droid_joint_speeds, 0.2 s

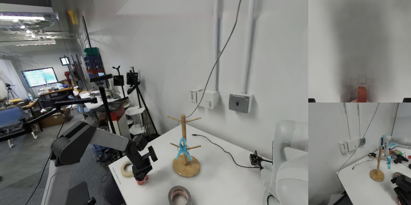R joints 17 121 74 -29 11 36, 377 112 29, 29 -10 -95, -34 -94 0, 31. Camera 213 -386 641, 51 79 -33, 81 -58 -13

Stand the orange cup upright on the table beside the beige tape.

[0.00, 0.02, 0.03, -0.04, -0.01, 0.00, 0.44]
